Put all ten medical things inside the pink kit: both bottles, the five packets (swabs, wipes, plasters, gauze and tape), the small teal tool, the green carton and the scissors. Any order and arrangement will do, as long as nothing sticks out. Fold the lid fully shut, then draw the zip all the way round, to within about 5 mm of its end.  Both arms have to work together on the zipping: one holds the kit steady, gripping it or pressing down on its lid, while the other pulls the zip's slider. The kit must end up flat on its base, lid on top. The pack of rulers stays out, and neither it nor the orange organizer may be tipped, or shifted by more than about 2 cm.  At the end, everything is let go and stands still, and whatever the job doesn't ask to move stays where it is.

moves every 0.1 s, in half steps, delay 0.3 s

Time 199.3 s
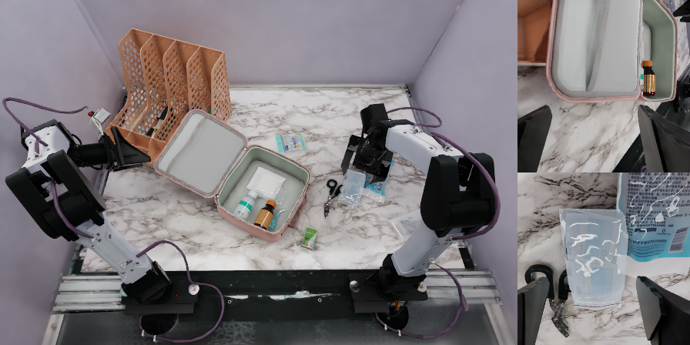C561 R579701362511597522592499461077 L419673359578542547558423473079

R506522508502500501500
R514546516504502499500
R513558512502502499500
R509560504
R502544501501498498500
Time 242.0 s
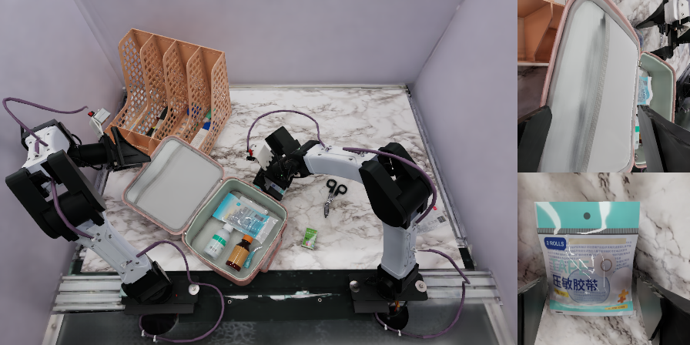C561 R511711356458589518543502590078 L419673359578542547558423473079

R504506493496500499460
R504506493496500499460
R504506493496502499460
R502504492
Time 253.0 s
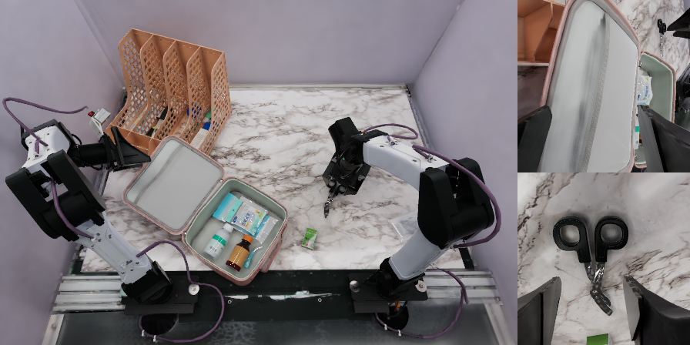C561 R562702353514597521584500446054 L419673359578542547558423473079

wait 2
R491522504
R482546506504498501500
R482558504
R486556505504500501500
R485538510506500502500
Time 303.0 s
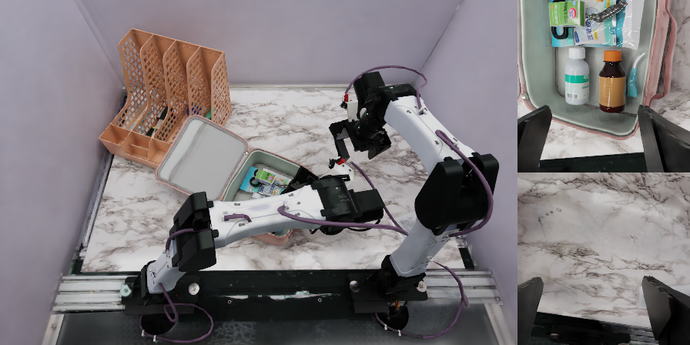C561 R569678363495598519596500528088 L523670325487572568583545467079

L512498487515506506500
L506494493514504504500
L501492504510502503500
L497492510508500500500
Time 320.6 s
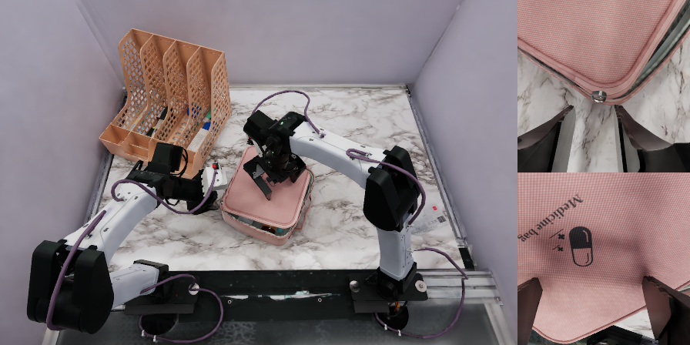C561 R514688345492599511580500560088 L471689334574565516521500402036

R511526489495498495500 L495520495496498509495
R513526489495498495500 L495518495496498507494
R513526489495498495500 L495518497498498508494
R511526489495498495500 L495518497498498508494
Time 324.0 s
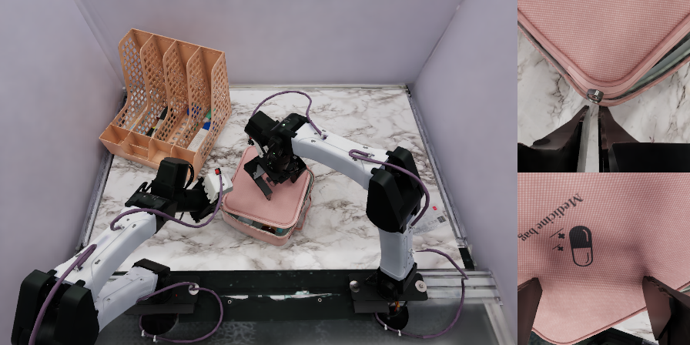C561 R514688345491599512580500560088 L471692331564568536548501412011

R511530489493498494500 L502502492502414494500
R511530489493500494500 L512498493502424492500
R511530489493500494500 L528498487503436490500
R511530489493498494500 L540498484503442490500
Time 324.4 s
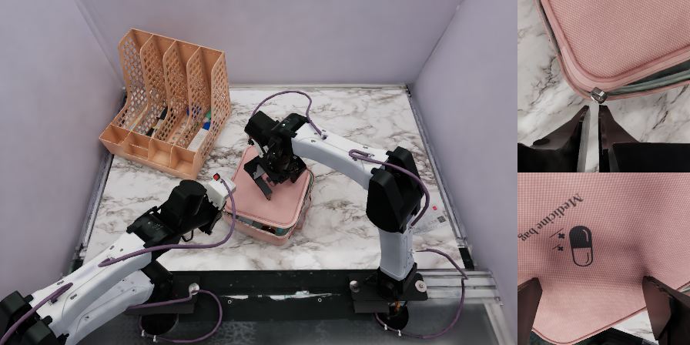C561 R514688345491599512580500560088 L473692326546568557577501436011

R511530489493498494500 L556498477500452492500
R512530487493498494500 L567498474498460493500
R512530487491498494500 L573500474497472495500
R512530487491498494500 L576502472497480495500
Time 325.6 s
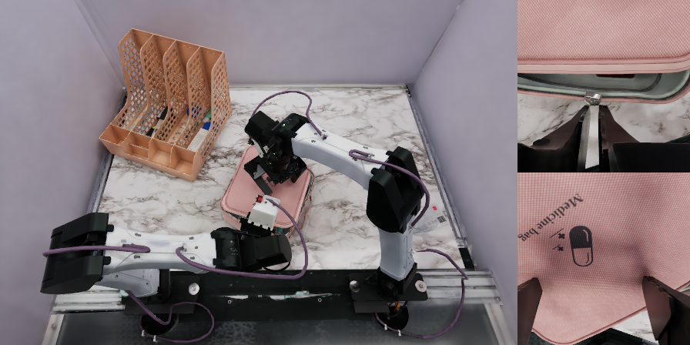C561 R514688345492599512580499560088 L501693311522568570595502468011

R510530486491498494500 L493504488502430507500
R510530486491498494500 L482500489504422509500
R510530486491498494500 L491500496504422509500
R510530486491498494500 L504498501506424510500
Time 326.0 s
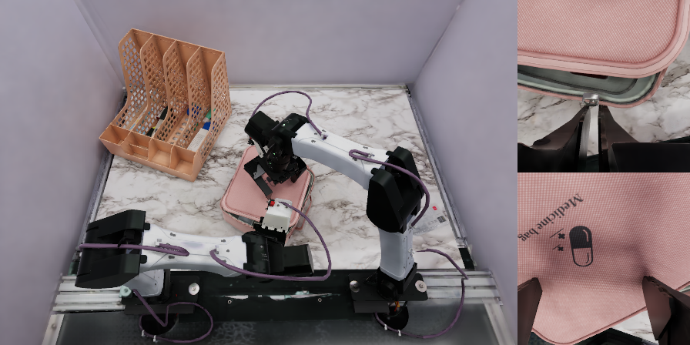C561 R514688345492599512580499560088 L509693309511568572599501484011

R512530487491498494500 L512502503504452507500
R510530486491498494500 L514504504503480505500
R510530486491498494500 L497506503501494504521
R512530487491498494500 L495506503500498506521
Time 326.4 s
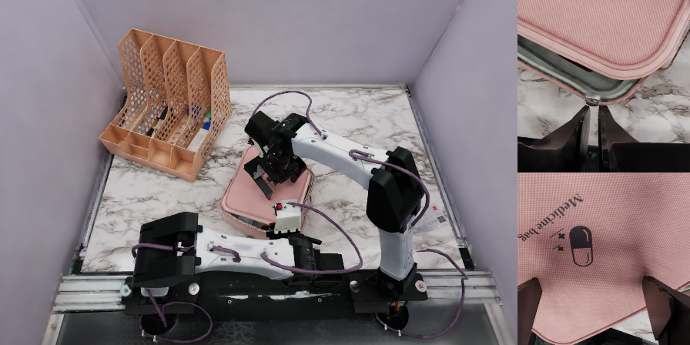C561 R514688345492599512580499560088 L515693307489568572599500516011

R512530487491498494500 L493506502500498506517
R510530486491498494500 L489504503500498508500
R510530486491498494500 L489504503500498508500
R510530486491498494500 L487504503499498510500
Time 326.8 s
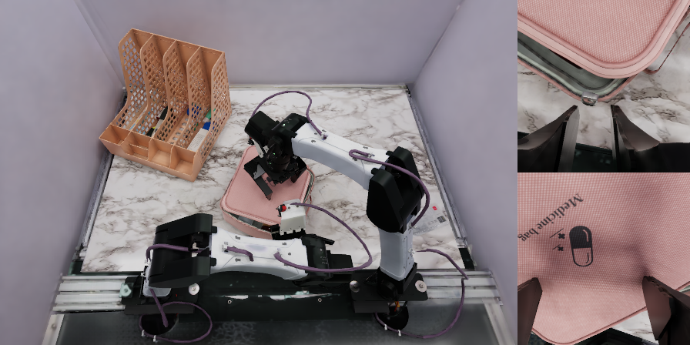C561 R514688345491599512580499560088 L517693307486568572598498521031

R510530486491498494500 L487504503499498510500
R510530486491498494500 L489502503500498508500
R510530486491498494500 L491498502
R510530486491498494500 L495496503
R512530487491498494500 L497496503
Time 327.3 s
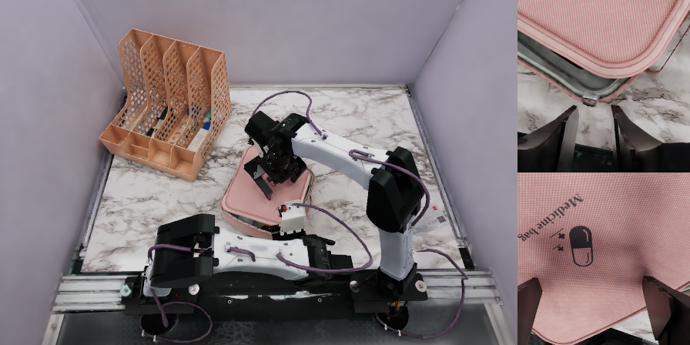C561 R514688345491599512580499560088 L517694307485568572598500521031

R512530487491498494500
R510530486491498494500
R510530486491498494500
R510530486491498494500
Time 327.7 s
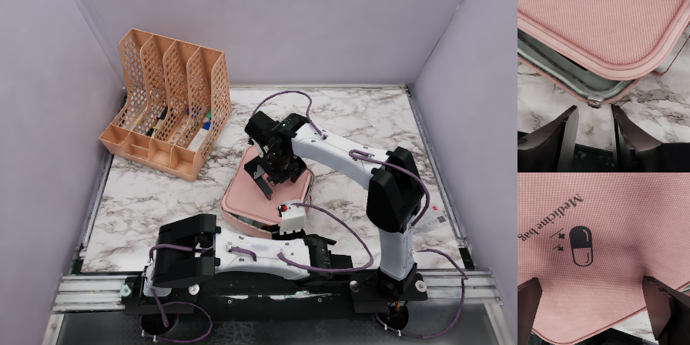C561 R514688345491599512580499560088 L516694308483567572598502521031

R510530486491498494500
R510530486491498494500
R510530486491498494500
R512530487491498494500
R510530486491498494500
R515492491497502495500 L497480470497502503500
R520454495502506499500 L494462443492502508500
R546446500522514510495 L483458448477512502506
R571438506543524524495 L465468462461522498506
R611440488554528529495 L416478498449526499513
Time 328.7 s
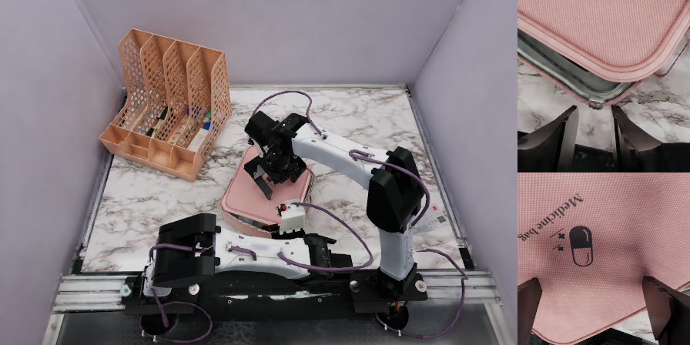C561 R514688345491599512580499560088 L516693307482568572597502522031

R629438489560532532494 L388472524441528497509
R631450489558536530495 L378470538442526493515
R630468485553538526494 L377478536442528493509
R606482476550546522494 L400490536446526494514
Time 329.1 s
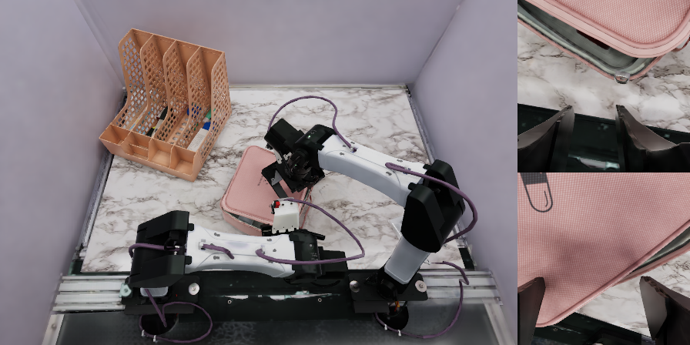C561 R528685339490597524584496554083 L509687304486578561599505516042

R582488472546552521495 L419496539448522493508
R521488466544552522494 L469502548453516492513
R475494460541550523494 L505506553455512492508
R426498450537540524495 L555506560459512491512
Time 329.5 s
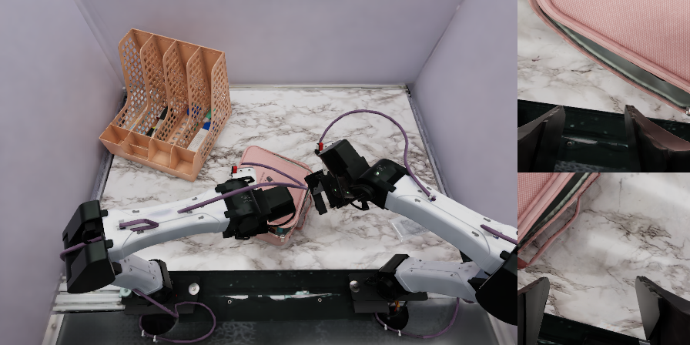C561 R549681331487587547593495536075 L488681314491592539599503515058

R405504444533536525494 L586506566458510493508
R398506440529532524494 L596508567458510495512
R397508438526528519494 L595506564457508497508
R402500441523520516494 L585506562464506497510
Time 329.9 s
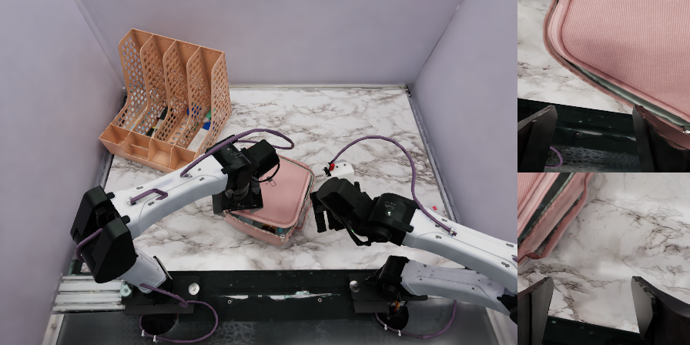C561 R544681321487577562597497525068 L488681325493598519599504516072

R402488447523514516494 L574504557468506496506
R425486462517508513494 L563504550481504493506
R444488471513502506494 L557504550492504492500
R472486490509502504494 L533504525495504495500
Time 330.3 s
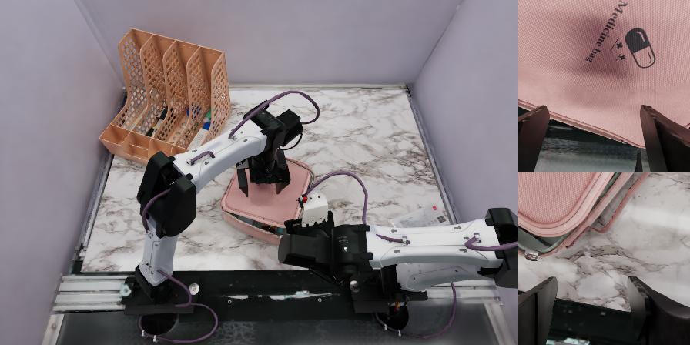C561 R527687307487572568597497523060 L504683340495600504599505514084

R485480502509502504494 L516502508495504497500
R497480510509502504494 L502502492494504498500
R497480510509502504494 L500500492494504498500
R497480510507502504494 L503502495495504497500
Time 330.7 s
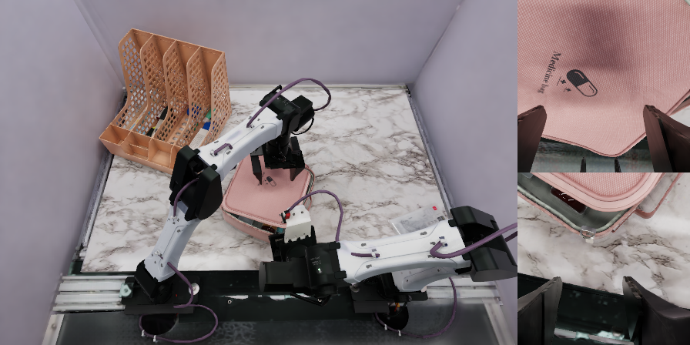C561 R518688300485570570597499523052 L512684349498600502599502515088

R499480510507502504494 L503502495497504497500
R498480508507502504494 L505502497497504497500
R498484506505502503494 L504502499
R499486504503500503494
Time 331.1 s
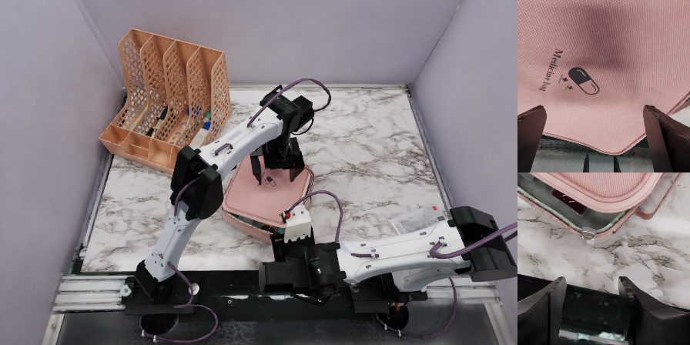C561 R518688301485569570597499523045 L512684348497600500599503514088

R499492502
R500496500
hold
hold
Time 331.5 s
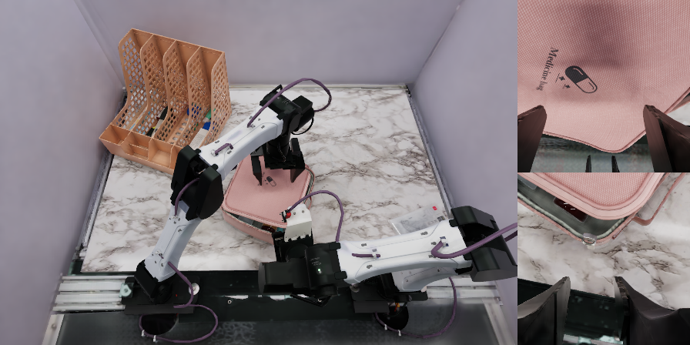C561 R518686302484567572598499522037 L513684348498600499599502513088

hold
R487512509499502502500 L508518508505500495500
R475520516498504506500 L516536517508500492500
R474528526 L510544511506500493500
R479538532500500500500 L505534505505500495500
R494540531499500496500 L497522497505500497500
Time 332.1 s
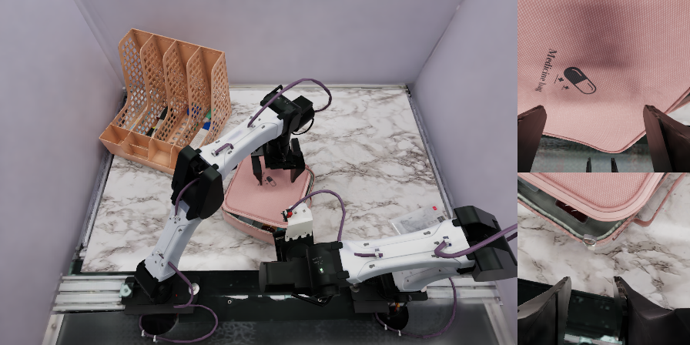C561 R518685302484567573598500522036 L513684348498600499599502512088

R510546525499502489500 L487530486501500502500
R514542516497500489500 L487530486
R512538509497500489500 L490530489
R509532504496498491500 L490530489496500507500
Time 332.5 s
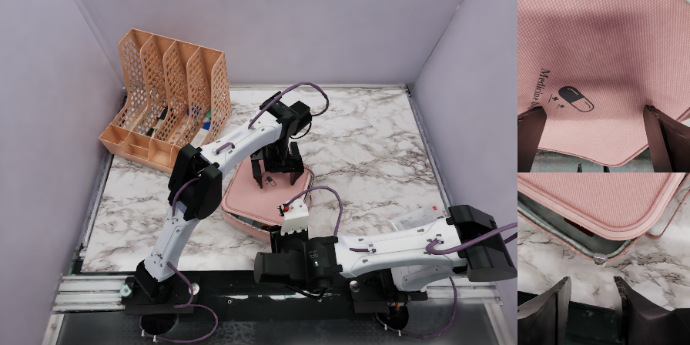C561 R515687306483566574598503519036 L513689348501600499599499513088

R508530502496498493500 L490530489496500509500
R508530500496498493500 L490530489496500509500
R508530500496498493500 L490530489496500509500
R508528500496498493500 L490530489496500509500
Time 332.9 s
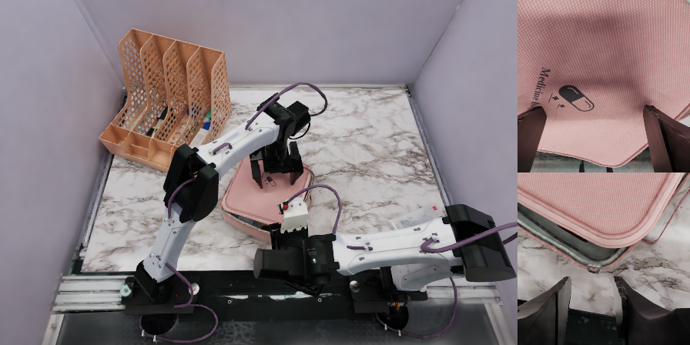C561 R515688307485566574598502519036 L513689348503600501599497513088

R505518497 L490530489496500509500
R501508498 L490530489496500509500
R499502498 L490530489496500509500
R499500498 L490530489496500509500
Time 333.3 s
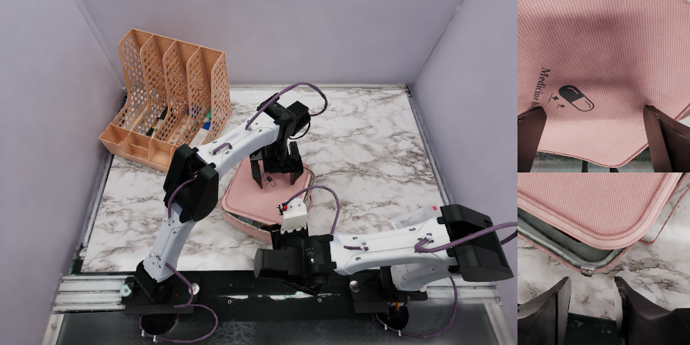C561 R517691308487567573598498519036 L513689348503600501599497513088

L490530489496500509500
L490530489496500509500
L490530489496500509500
R500498500502502501495 L490530489496500509500
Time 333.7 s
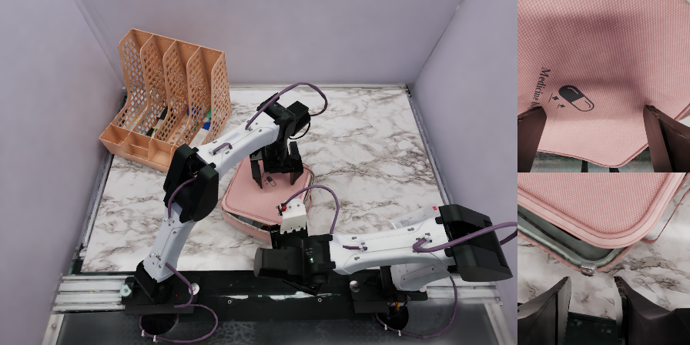C561 R516692308486568572598499520036 L513689348503600501599497513088

R500498500502502501495 L490530489496500509500
R502498501502502501495 L490530489496500509500
R502498501502502501495 L490530489496500509500
R502498501500502500495 L490530489496500509500
R502498501502502501495 L490530489496500509500
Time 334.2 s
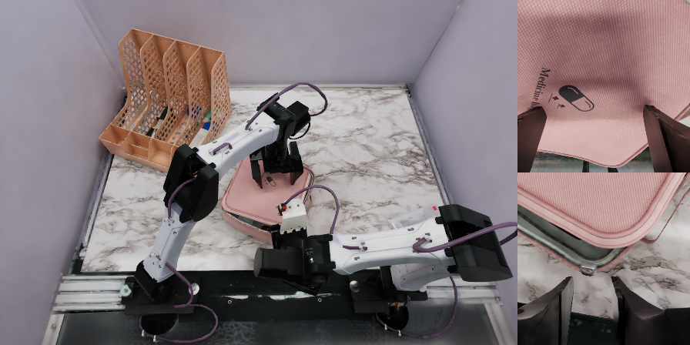C561 R516692308486568572598499520032 L513689348503600501599497513088

R502498501502502501495 L490530489496500509500
R500498500502500501495 L490530489496500509500
R501498502502500501495 L490530489496500509500
R501498502502500501495 L490530489496500509500
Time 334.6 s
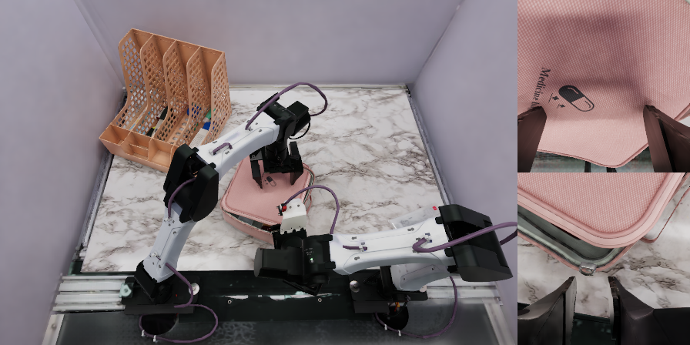C561 R516692308487568572598499519026 L513689348503600501599497513088

R501498502502500501495 L490530489496500509500
R501498502502500501495 L490530489496500509500
L490530489496500509500
L490530489496500509500
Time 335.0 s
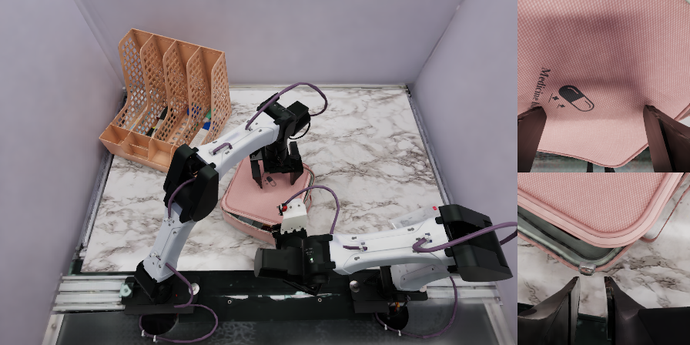C561 R516692308487568572598499519019 L513689348503600501599497513088

L490530489496500509500
L490530489496500509500
L490530489496500509500
R498498499500500500495 L490530489496500509500
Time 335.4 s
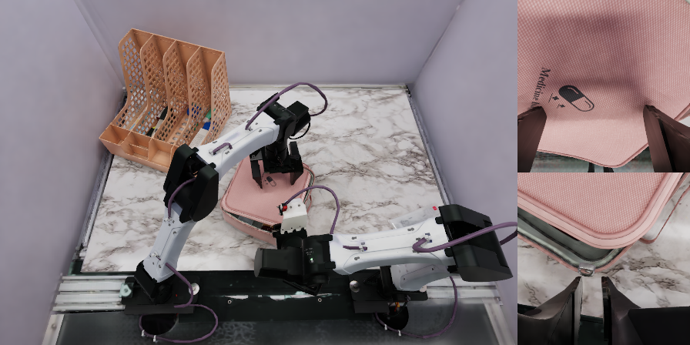C561 R517692308487567573598499519016 L513689348503600501599497513088

R498498499500500500495 L490530489496500509500
R498498499500500500495 L490530489496500509500
R498498499500500500495 L490530489496500509500
R498498499500500500495 L490530489496500509500
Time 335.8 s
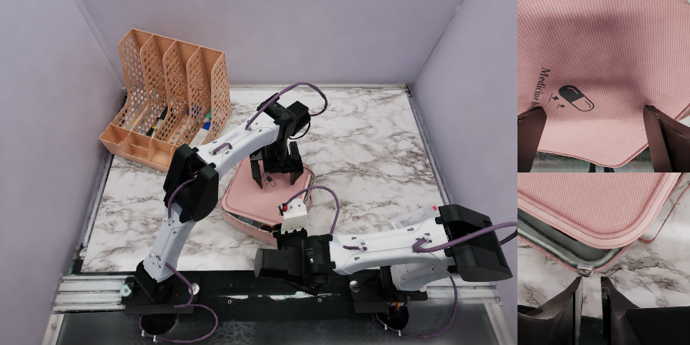C561 R517692308487567573598498519013 L513689348503600501599497513088

R498498499500500500495 L490530489496500509500
R498498499500500500508 L490530489496500509500
L490530489496500509500
L490530489496500509500
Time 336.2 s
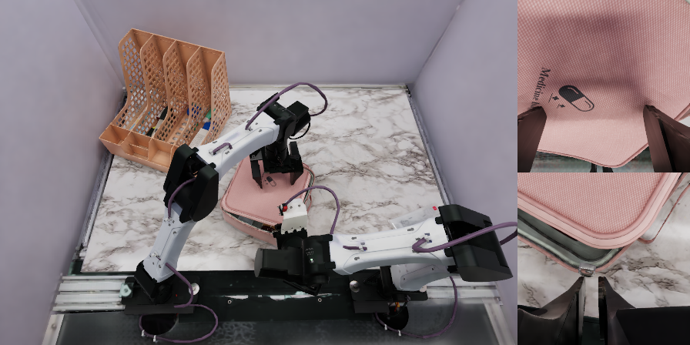C561 R517692308487567573598498519010 L513689348503600501599497513088

L490530489496500509500
L490530489496500509500
L490530489496500509500
L490530489496500509500
L490530489496500509500
R496498499 L490530489496500509500
R496498501 L490530489496500509500
R496498501 L490530489496500509500
R496498501 L490530489496500509500
L490530489496500509500
L490530489496500509500
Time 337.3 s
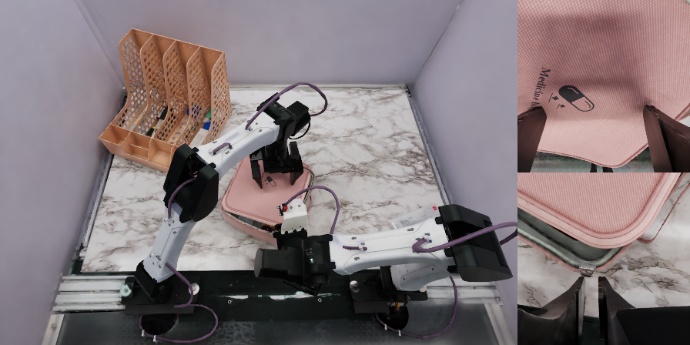C561 R517692308487567573598498519011 L513689348503600501599497513088

L490530489496500509500
L490530489496500509500
R478494496501456502500 L490532489496500507500
R458492493503410503500 L492536492496500507500
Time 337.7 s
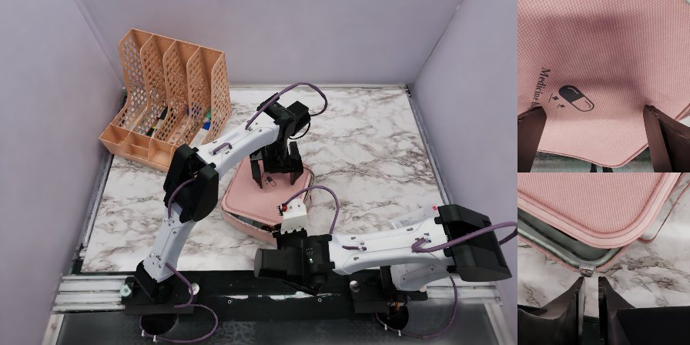C561 R517692308488567573598498519011 L513689348503600501599497513088

R472496490501392502500 L490536489496500507500
R487498488497388503500 L489534489496500509500
R493500486499394502500 L489534487494500509500
R498504483499394504500 L489534487494500509500
R499504487500398506500 L489534487494500509500
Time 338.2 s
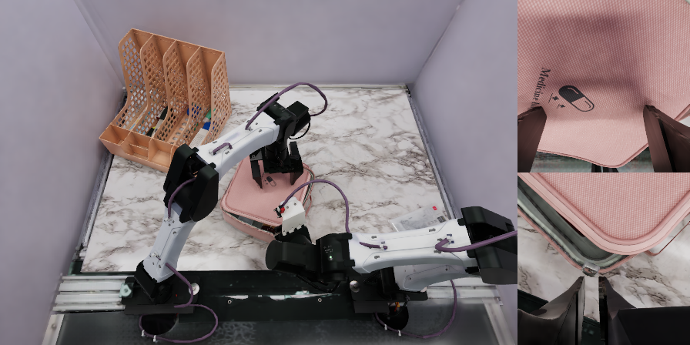C561 R517692308472568568591497541011 L513689348503600501599497513088

R502504492500402508500 L489534489496500509500
R507504506500416508500 L489534489496500509500
R512504518501428511500 L489536489494500509500
R518506532501444511500 L489534487494500509500
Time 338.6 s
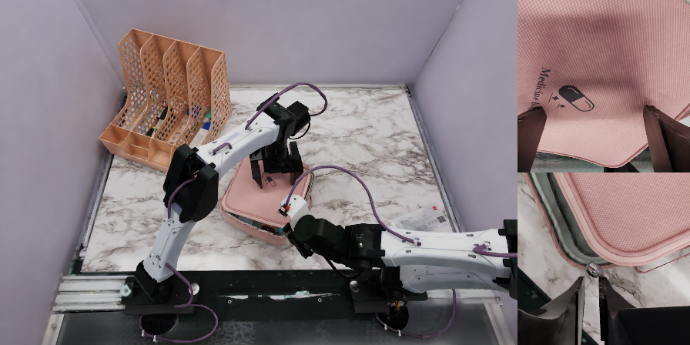C561 R521692310447570548566497575011 L513689348503600501599497513088

R522504543503454511500 L489534487494500509500
R523504554504466509500 L489534487494500509500
R525504562506476508500 L489534489496500509500
R526504567505484505500 L489534489496500509500
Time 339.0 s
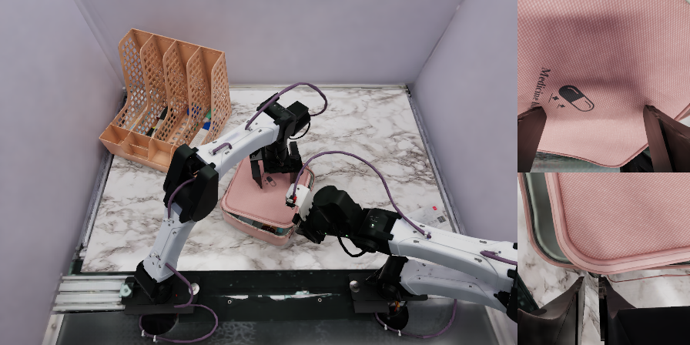C561 R526692316436570533546500589011 L513689348503600501599497513088

R527504569507488504500 L489534489496500509500
R528504567505484503500 L489534489496500509500
R528506565507482504500 L489534487494500509500
R528506565507476504500 L489534487494500509500
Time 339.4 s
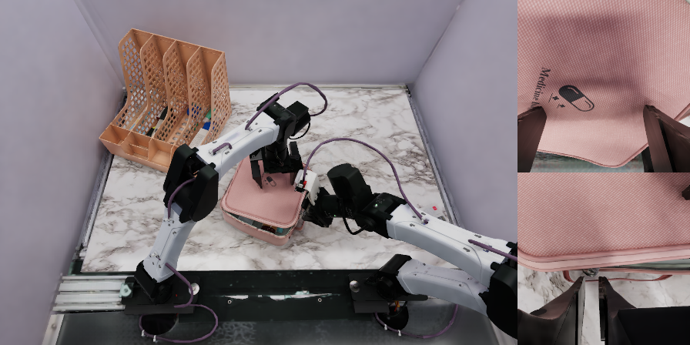C561 R531692326433569528541502591011 L513689348503600501599497513088

R531506564508474502500 L489534487494500509500
R528506557506466502500 L489534489496500509500
R527508548505462503500 L489534489496500509500
R522508535503452505500 L489534489496500509500
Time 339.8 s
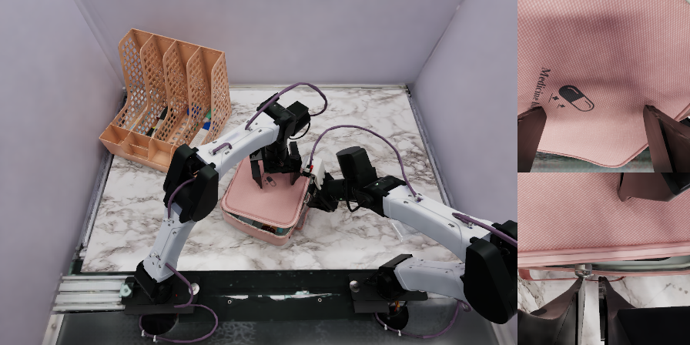C561 R535692336432569525538504593011 L513689348503600501599497513088

R520508526503446505500 L489534487494500509500
R516506510500438506500 L489534487494500509500
R515508498498434506500 L489534487494500509500
R513504483496426509500 L489534487496500509500
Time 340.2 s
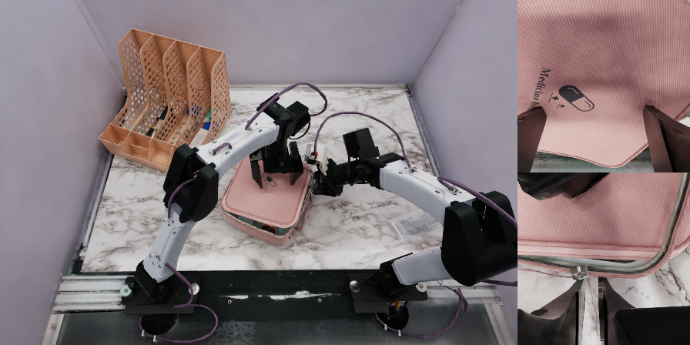C561 R540693346430569515524503597011 L513689348503600501599497513088

R512500472491418512500 L489534489496500509500
R504498485489420511500 L489534489494500509500
R498496501490426514500 L489534487494500509500
R494500509493456513500 L489534487494500509500
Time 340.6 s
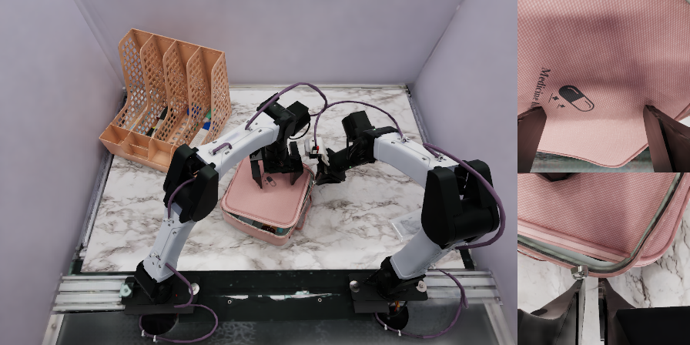C561 R542693352430571497496501600011 L513689348503600501599497513088

R489502511496482514500 L489534489496500509500
R493504496497498512521 L489534489496500509500
R493504494495502511521 L489534489496500509500
R491502494495502511517 L489534489494500509500
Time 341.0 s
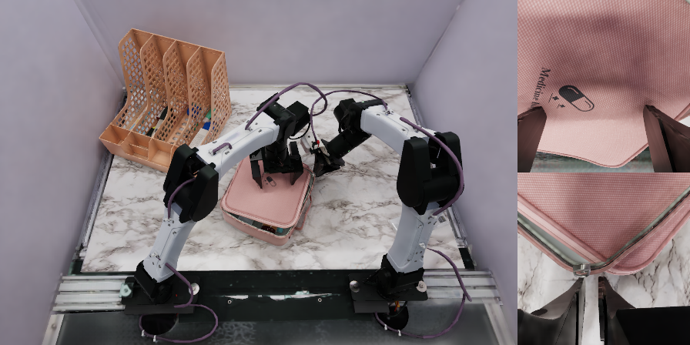C561 R542693358434571475467501594011 L513689348503600501599497513088

R490502491494502513500 L489534487494500509500
R490502491494502513500 L489534487494500509500
R490502491494502513500 L489534489496500509500
R490500489493502513500 L489534489496500509500
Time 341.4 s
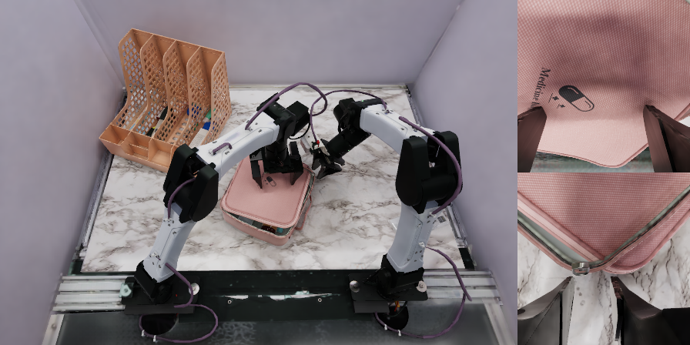C561 R542693359435572475466501594031 L513689348503600501599497513088

R490500489493502513500 L489534489496500509500
R491500487493500511500 L489534487494500509500
R490500489496500507500 L489534487494500509500
R493498494 L489534487494500509500
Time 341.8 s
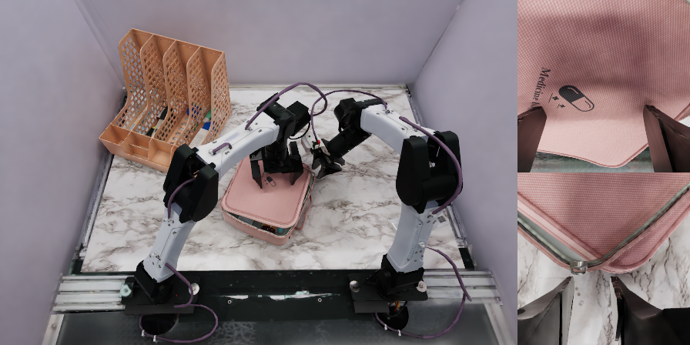C561 R542693359433571476466500594031 L513689348503600501599497513088

R497498497 L489534489496500509500
L489534489494500509500
L489534489494500509500
L489534487494500509500
